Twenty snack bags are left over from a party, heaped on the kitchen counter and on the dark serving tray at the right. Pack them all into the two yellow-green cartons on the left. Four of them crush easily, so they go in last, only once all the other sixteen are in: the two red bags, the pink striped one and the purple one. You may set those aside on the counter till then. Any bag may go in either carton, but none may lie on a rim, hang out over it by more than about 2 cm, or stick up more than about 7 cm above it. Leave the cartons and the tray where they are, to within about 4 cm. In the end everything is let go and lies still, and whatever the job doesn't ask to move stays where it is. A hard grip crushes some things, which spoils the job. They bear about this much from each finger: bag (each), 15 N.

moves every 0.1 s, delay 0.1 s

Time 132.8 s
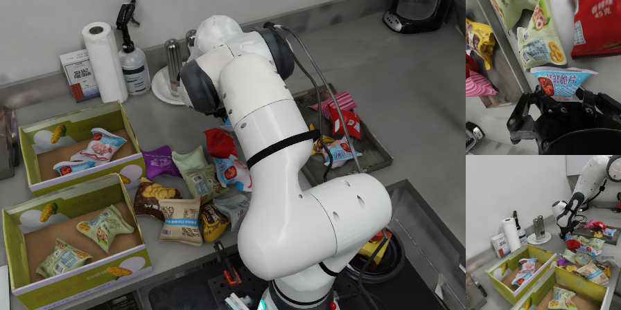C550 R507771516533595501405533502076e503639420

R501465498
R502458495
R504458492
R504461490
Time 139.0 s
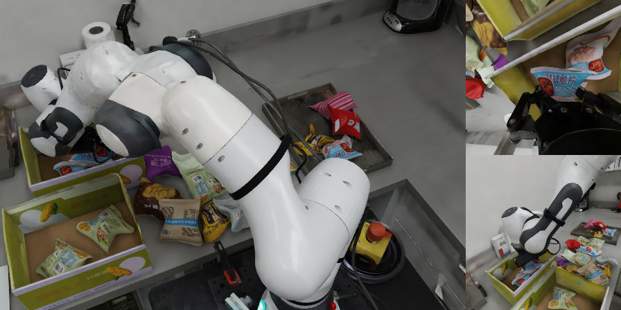C550 R402755468516598516401515505076e469629391

R503517498500501502512
R502509499500501502512
R500504498500501502510
R499501498
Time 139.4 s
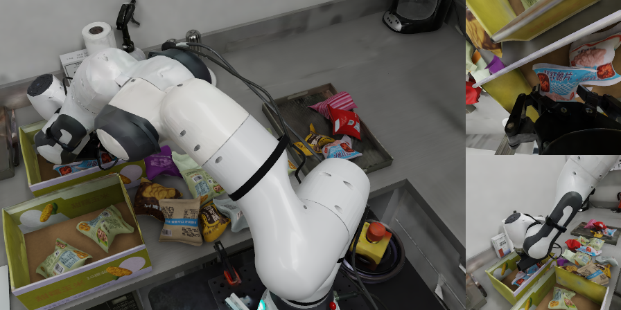C550 R403760468515598516401515505087e468632391

R499500498
R500500498
R500500497
R501500497
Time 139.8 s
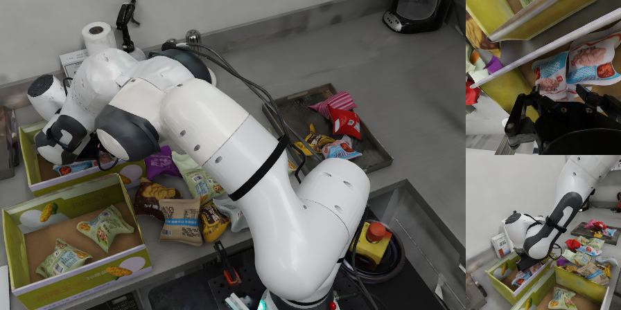C550 R403761468515598516401514505088e468632391

R502500497
R502499497
R501498497
R501497498
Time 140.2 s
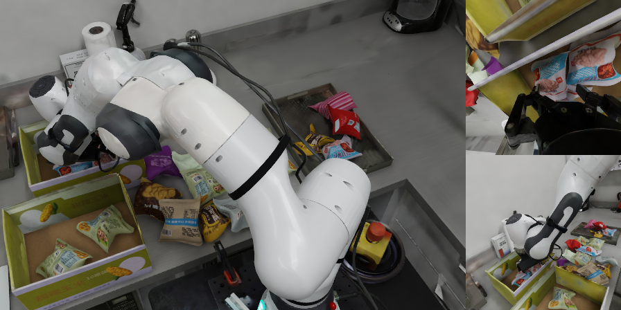C550 R403761468514598516401513505088e469632392

R501497498
R501497499
R501497499
R501498500
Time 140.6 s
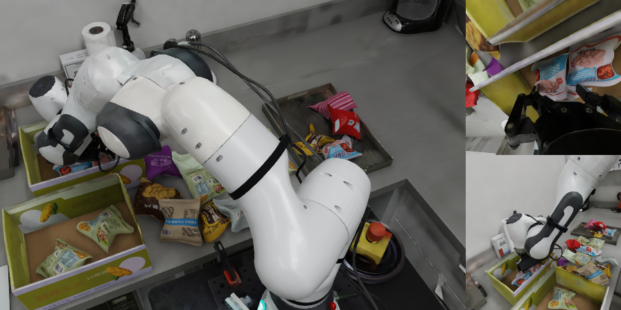C550 R403761467514598516401513505088e469632392

hold
hold
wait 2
R499488499
R497475497
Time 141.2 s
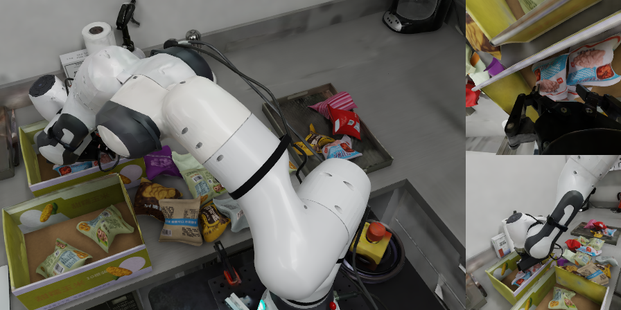C550 R403760467514598516401513505088e469630392

R501450492
R507430486
R532425481499506501500
R556427479498511504500
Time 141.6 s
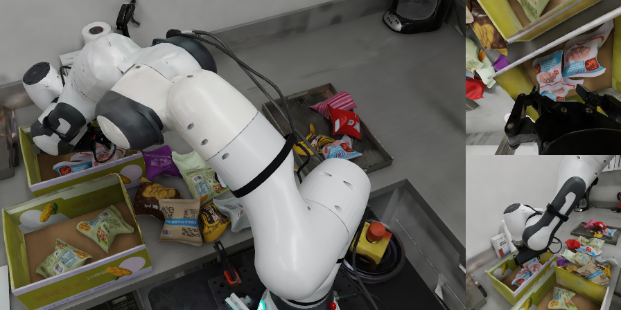C550 R402748467511598517401511506088e472622390

R583452481498517506500
R598474484498520510500
R605497486498522512500
R605510488498523513500
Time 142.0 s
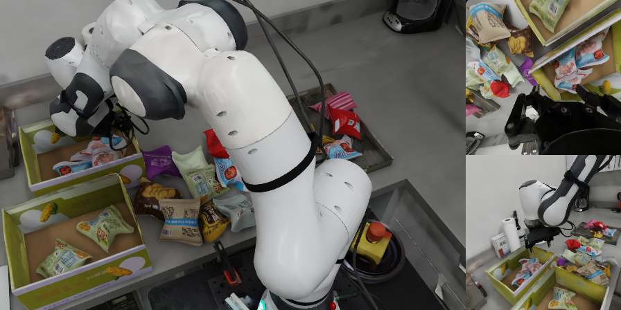C550 R422733465508598515402505521088e484603386

R601514490499523514500
R597514492500523514500
R594513495500522514500
R592511497500521514500
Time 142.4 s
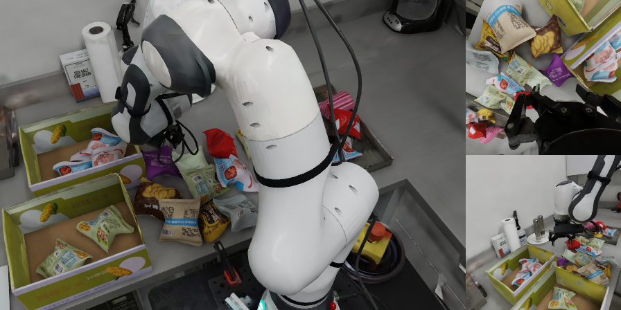C550 R454740463499599514410493544088e498594387

R591511500500520514500
R591510503501520513500
R564505505501514509500
R561505507501513509500
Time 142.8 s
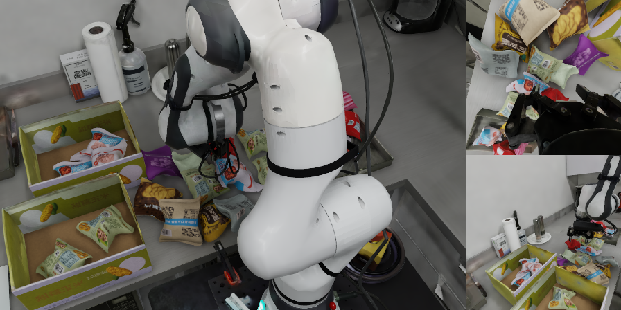C550 R482745461489598514424482563088e513591393

R538502507501509507500
R548506507501511508500
R540506508501509506500
R555512509501512508500
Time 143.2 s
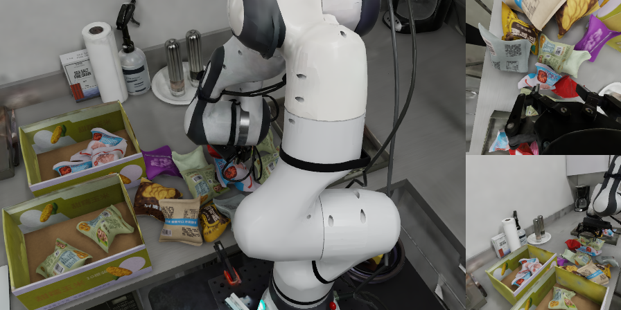C550 R497746460483597516433477571088e528591396

R542512510501510506500
R556517511501513509500
R566520512501516510500
R576522512501518512500
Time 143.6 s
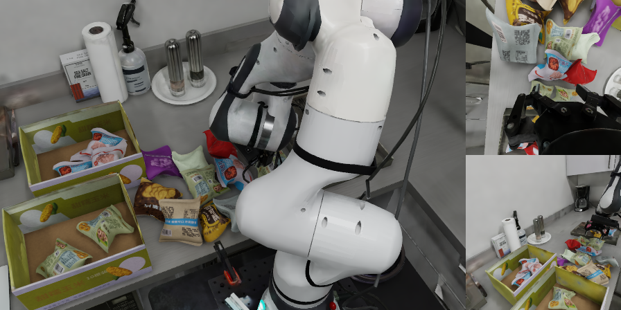C550 R512748459480596518444473578088e544593397

R570521513502516511500
R556519513502513510500
R530514514502508507500
R511509517502504504500
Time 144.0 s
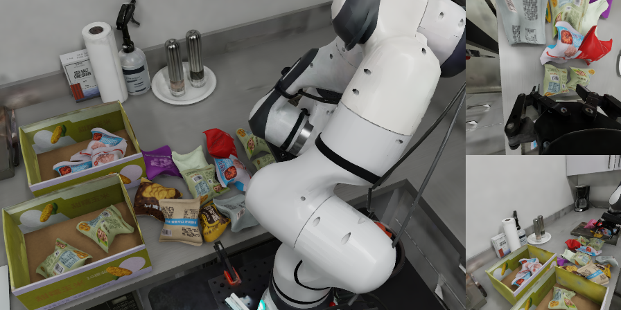C550 R533752458475594522460469586088e564598395

R500506518503501503500
R498504518
R501504516
R505505515
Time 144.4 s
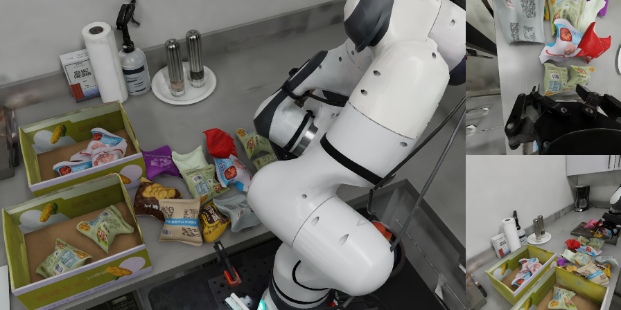C550 R533753459473593523462468587088e568600394

R505506512
R504506508
R503505503
R502503501
